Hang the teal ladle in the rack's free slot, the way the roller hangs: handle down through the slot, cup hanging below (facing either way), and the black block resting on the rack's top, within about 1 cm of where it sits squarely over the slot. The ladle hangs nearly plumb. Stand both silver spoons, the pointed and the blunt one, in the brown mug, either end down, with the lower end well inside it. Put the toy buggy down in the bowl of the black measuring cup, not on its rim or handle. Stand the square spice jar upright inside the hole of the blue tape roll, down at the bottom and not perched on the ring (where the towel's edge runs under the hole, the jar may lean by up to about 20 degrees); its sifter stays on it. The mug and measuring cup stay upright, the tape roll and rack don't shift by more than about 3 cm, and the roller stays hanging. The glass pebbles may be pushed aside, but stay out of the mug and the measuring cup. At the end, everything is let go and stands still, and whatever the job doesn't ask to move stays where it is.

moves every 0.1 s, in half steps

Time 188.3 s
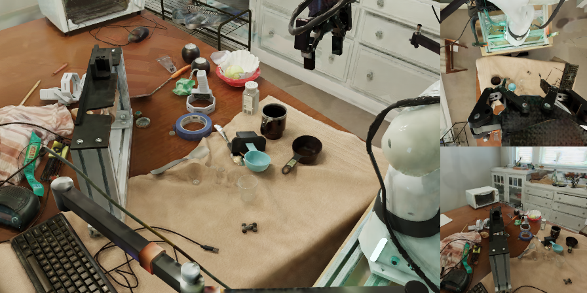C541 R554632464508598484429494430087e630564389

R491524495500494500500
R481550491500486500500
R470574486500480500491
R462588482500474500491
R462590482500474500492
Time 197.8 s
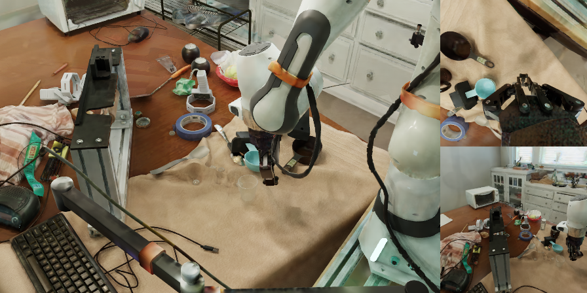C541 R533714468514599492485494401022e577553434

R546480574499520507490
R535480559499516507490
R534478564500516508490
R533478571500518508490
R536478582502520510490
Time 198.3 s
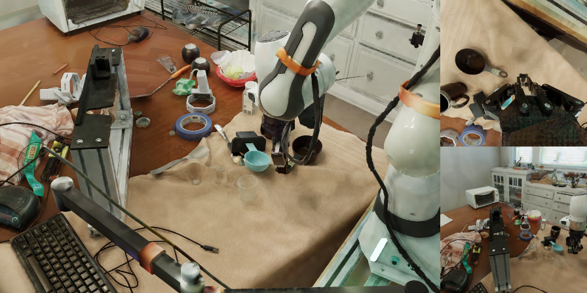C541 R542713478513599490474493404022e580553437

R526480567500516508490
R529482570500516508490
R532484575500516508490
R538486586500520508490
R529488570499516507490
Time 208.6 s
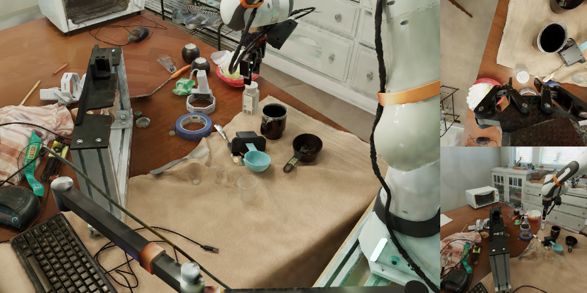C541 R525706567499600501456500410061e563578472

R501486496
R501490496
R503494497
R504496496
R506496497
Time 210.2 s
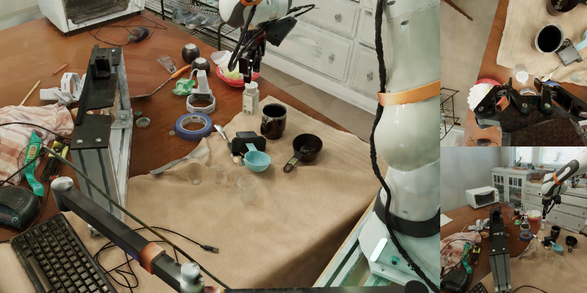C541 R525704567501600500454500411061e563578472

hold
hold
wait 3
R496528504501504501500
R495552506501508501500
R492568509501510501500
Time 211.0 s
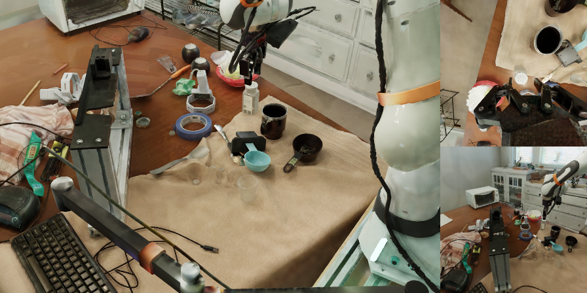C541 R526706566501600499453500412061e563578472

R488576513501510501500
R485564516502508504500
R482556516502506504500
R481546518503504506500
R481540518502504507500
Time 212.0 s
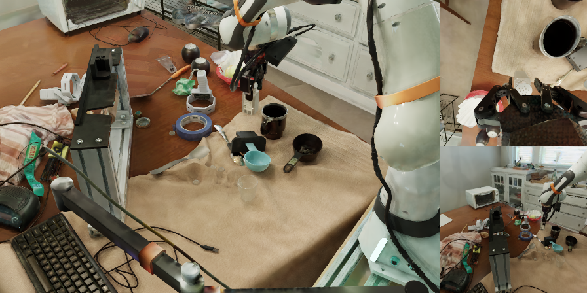C541 R528719565503600500451501413061e560584475

R480530516500504508500
R480524516500504508500
R480520519500504508500
R480516519500502508500
R480516519500502508500
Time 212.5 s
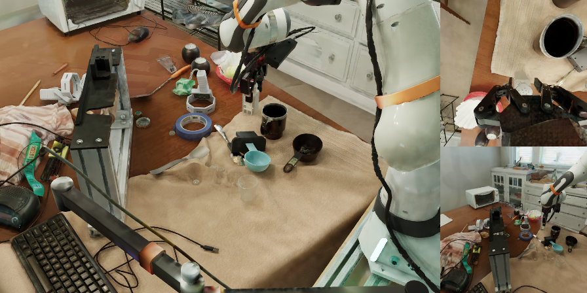C541 R527720564503600499450501413061e560585476

R480516519500502508500
R484516518502502507500
R489514515
R495508509
R499502504
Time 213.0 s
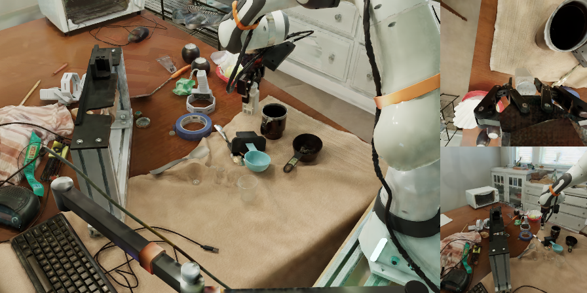C541 R525723567500600500449500414061e560587478

hold
R499496499
R500496497
R501496496
R501496496
R501496496
R501496496
R503496497
R501496496
R501498496
R501498496
R501498496
R501498496
R501498496
R501498496
R503498494
R503500494
R504500493499500499460
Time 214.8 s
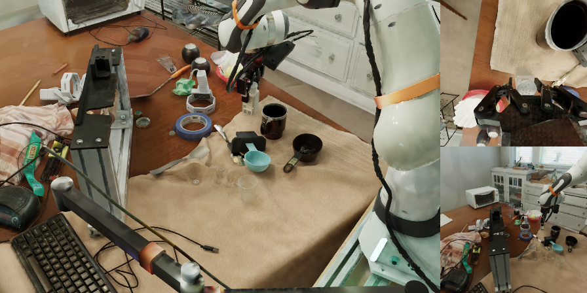C541 R525722567500600500449500414060e560587478

R505500494499500499460
R504500496499500499460
R503500497500500500460
R501500499500500500460
R501500499500500500460
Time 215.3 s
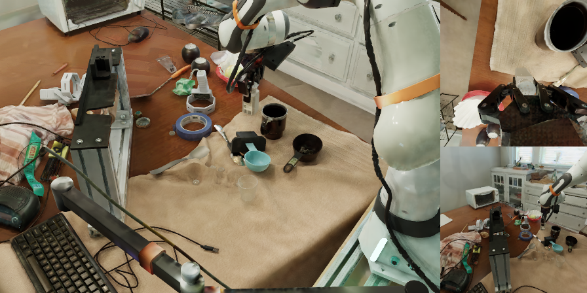C541 R525722567500600500449500414044e560587477

R501500499500500500460
hold
R501470499
R500440500
R483412492500508500490
R469394480499516499490
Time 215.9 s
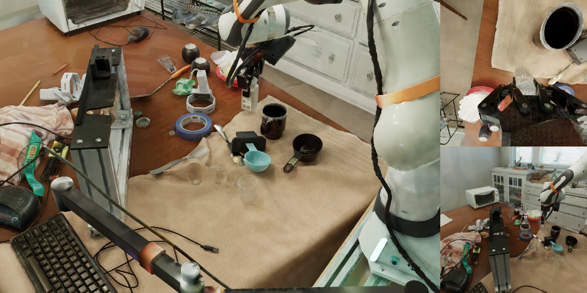C541 R524716567498600500448499415044e561584475

R447416466498530496490
R433448455498540496490
R442480460500536494490
R442500460500538494490
R440506464498542496490
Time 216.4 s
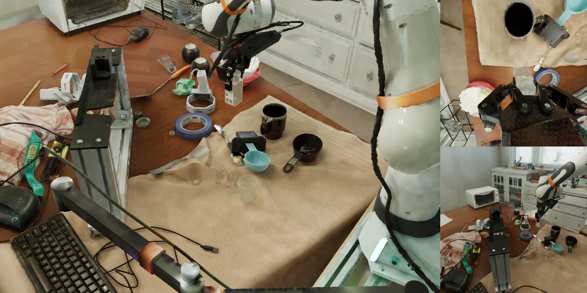C541 R511707558498600500432499427044e558579468

R449504475498538496490
R441502476500540497490
R434504475498544496490
R441506479498540496490
R433508479498540496490
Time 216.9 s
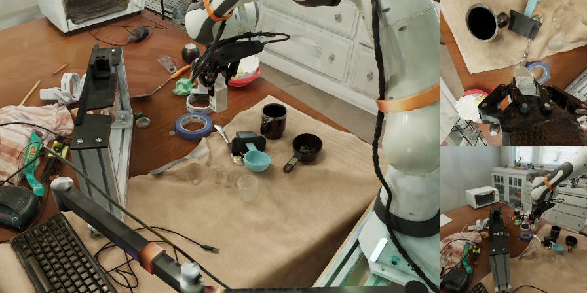C541 R499707550499600500417499445044e553579464

R430508482500542497490
R433508487500538497490
R436508493500536497490
R443510497498532496490
R452510502500528494490
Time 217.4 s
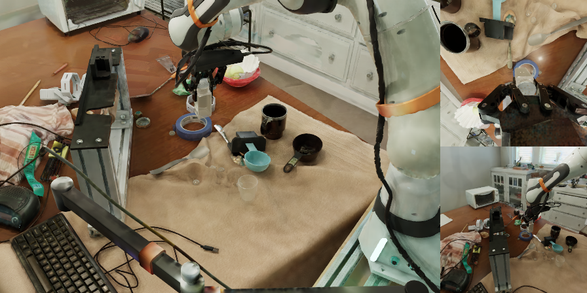C541 R488707544498600500407498463043e548580461

R458510505500524494490
R466508510501518496490
R474514511500514497490
R479518514500512497490
R482522516500510497490
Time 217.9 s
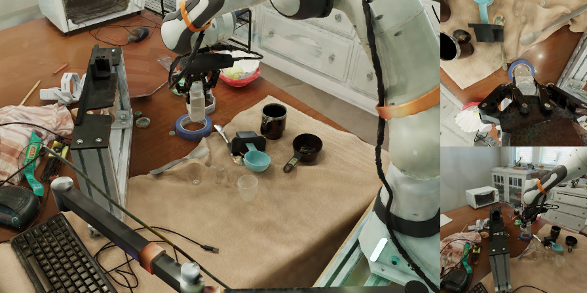C541 R485708542499600500404499471043e546581460

R482524516500508497490
R480524516500508497490
R478522515500508497490
R480516516501506499490
R482512516501506499490
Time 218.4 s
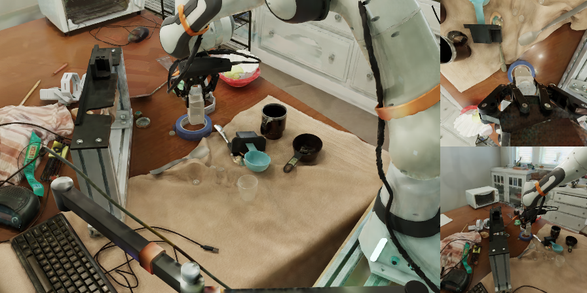C541 R484711542499600499404499473043e545583461

R484508518
R484506518
R484506518
R484506518
R487506518
R491506513
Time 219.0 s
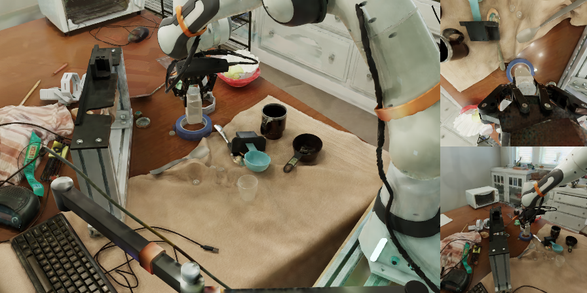C541 R482712544499600500403499475043e544585461

R496504507
hold
hold
R503496497
R503496497
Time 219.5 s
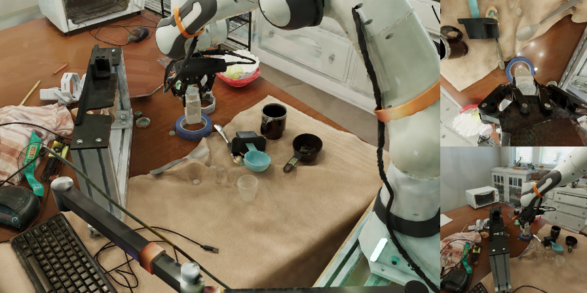C541 R482713544500600500403500475043e543587462

R501496496
R501498496
R501498496
R503498497
R503498497
R503498497
R503498497
R503498497
R503498497
R503498497
R503498497
R503498497
R501502499
R499508501
R496512504
R496518504
R496524504
R496530504
R496530504
R495532506
R492532509
R491534510
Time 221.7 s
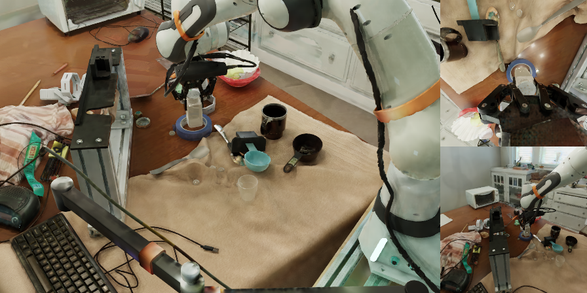C541 R483715543501600498403501475043e542587462

R489532512
R486532512
R485534513
R484536515
R484538515
R484544515
R485550516
R500500500500500500490
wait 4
R495506506501500501490
R488508513503498503490
R488508513
R488516513
R487522515
R487528515
R487534515
R489538515
R489544515
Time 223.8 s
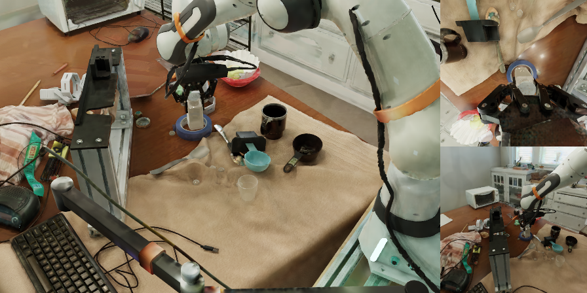C541 R483717543501600498403501476043e542588463

R489546515
R489546515
R488546513
R488546513
R488546513
R488546513
R488546513
R488546513
R488546513
R492524509
R496502504
R492494509
R488488513
R488490513
R489492512
R492496512
R493500510
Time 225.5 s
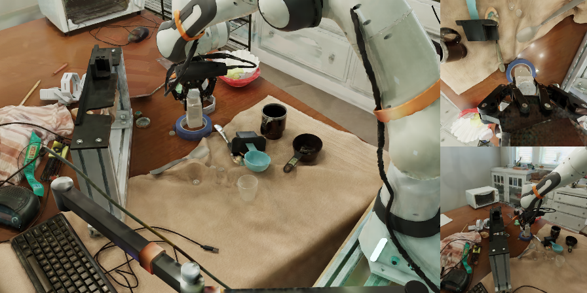C541 R482715544500600498403500476043e542587463

R493500510
R493500510
R493500510
R495502509
R498504509
R499506507
R499506507
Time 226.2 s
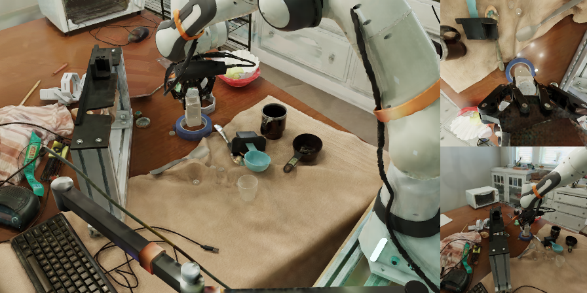C541 R482714544500600499403500475043e542588463

R500506506
R499506504
R499506504
R499504501
hold
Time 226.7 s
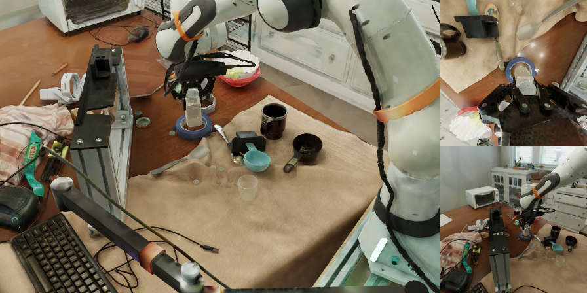C541 R482715545501600499403500475043e542588463

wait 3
R496502502
R493506505
R489510506
R492516506
R493520505
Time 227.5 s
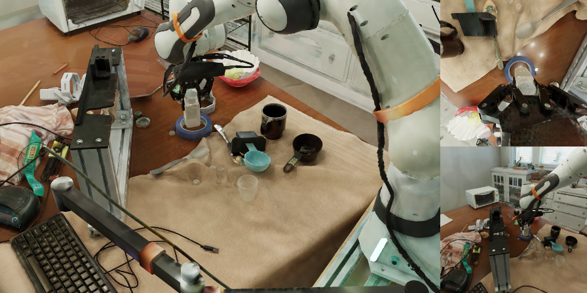C541 R481716545501600499403500474043e542589464

R497522503
R497520503
R500500500
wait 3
R506498497
R510496495
R511494494
R511494494
R511494494
R511494494
R511494494
R510494492
R510494492
R508494491
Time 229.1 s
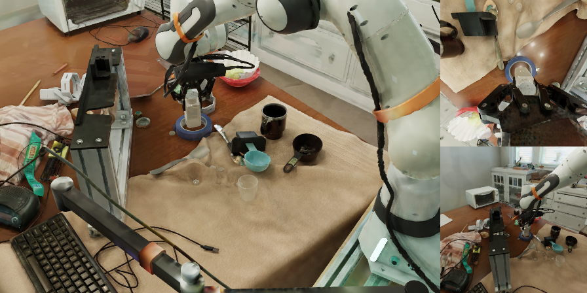C541 R481717545500600499403500475043e542589464

R505494494
R501496496
hold
hold
hold
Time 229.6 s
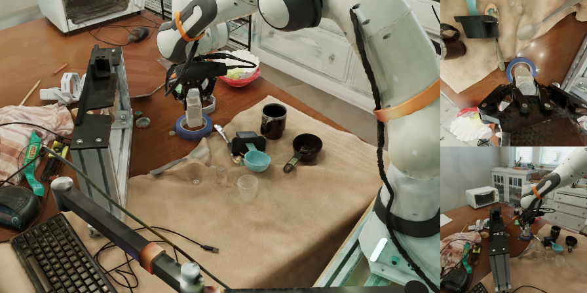C541 R482716545500600499403500475043e542588463

hold
hold
hold
R500508503
R502514504
R502520504
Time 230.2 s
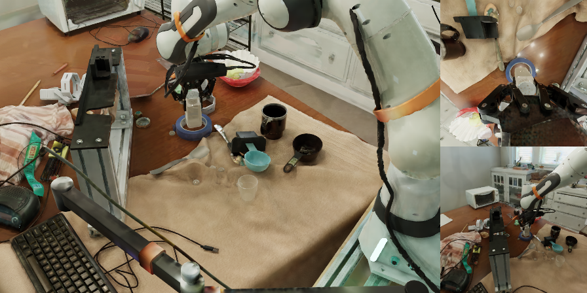C541 R482716544500600499403500475043e542588463

R500522503
R497526506
R493528507
R490528508
R488526508
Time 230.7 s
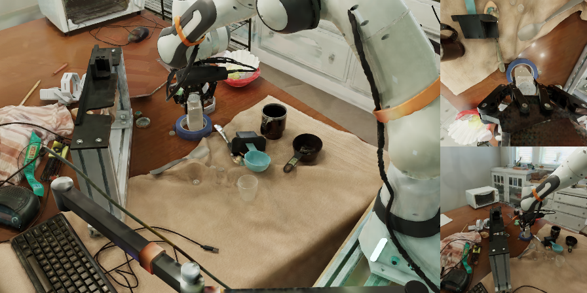C541 R483719544501600499403501475043e542589464

R486526509
R486528509
R485530511
R485528511
R485530511
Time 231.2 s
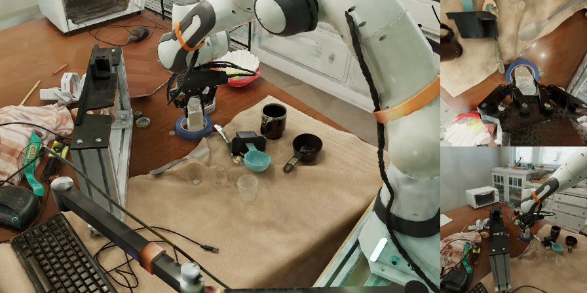C541 R483722544501600500403501475043e541591464

R486530512
R486530512
R485528513
R486528512
R500500500500500500490
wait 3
R500500500500500500518
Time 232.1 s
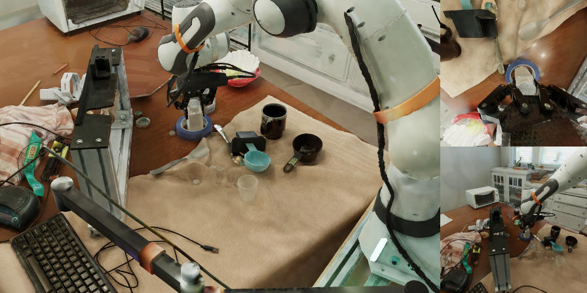C541 R483723544501600500403501474044e541591464

R500500500500500500518
R500500500500500500518
R500500500500500500513
R500472500
R501444499
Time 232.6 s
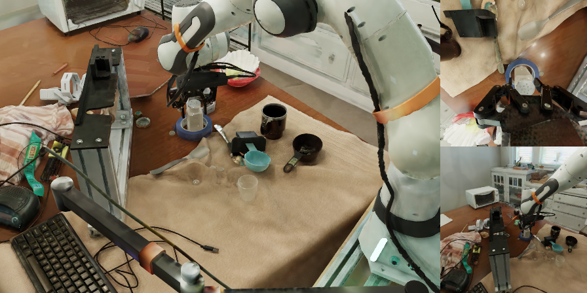C541 R482722544501600501403501474062e541590464

R501416499
R507396493
R520404484493514496500
R532420477491528495500
R541454473488542492500
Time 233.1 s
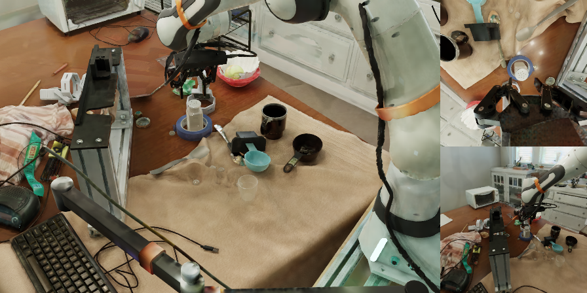C541 R483705545500600501402500480062e545583460

R545482468487550491500
R544498467485554492500
R541504467485556492500
R537504466486558495500
R534500466484558496500
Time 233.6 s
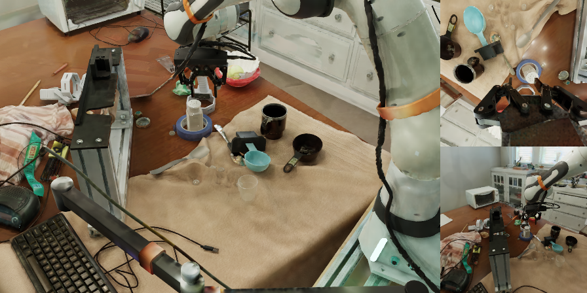C541 R492705542504600495401505512062e547579459

R532496465484558496500
R531494463484558496500
R531494463484558496500
R529494462486560498500
R531494463484560499500
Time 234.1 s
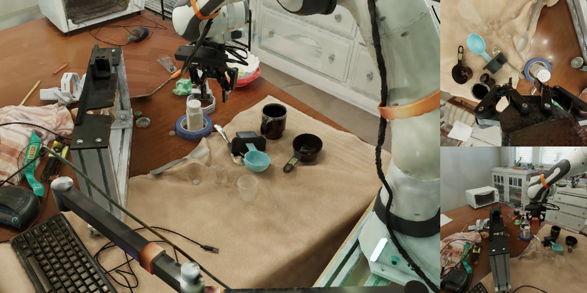C541 R499705538504599488411509544062e548577458

R531494463484560499500
R531494463483558498500
R528492463484558496500
R525492463484558496500
R525492463486560498500
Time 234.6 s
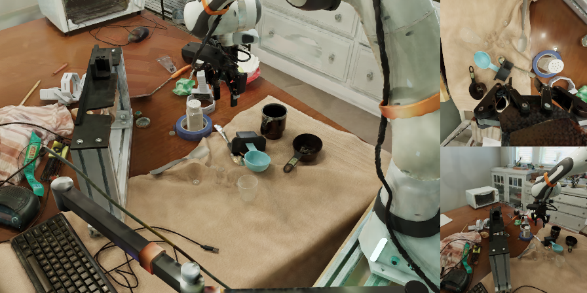C541 R506705534502598481431515571062e551575457

R525492463484560499500
R525492463484560499500
R527492465484560499500
R527490465484558499500
R524500465487546499500
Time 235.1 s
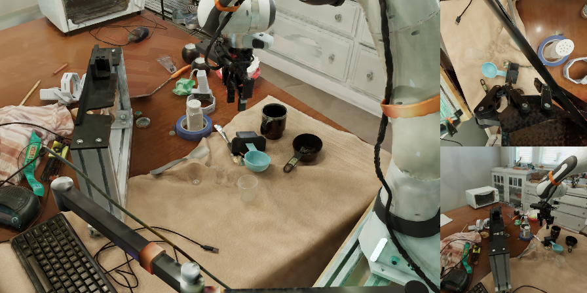C541 R514706530497597475459521589062e553572456

R521506468489534501500
R516512471492524503500
R510512477494518503500
R506510484497514503500
R501508490499514504500
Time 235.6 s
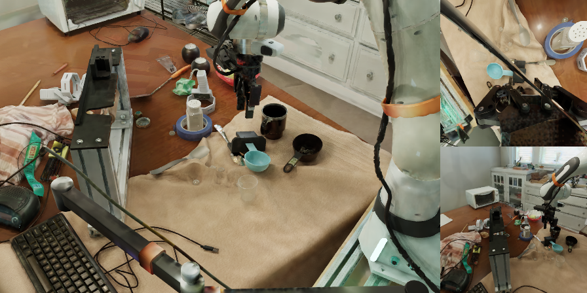C541 R519709526495596472468525592062e555571456

R498506493499514504500
R498506493499512504500
R500506494499512504500
R497502497499512504500
R493498499499510504500
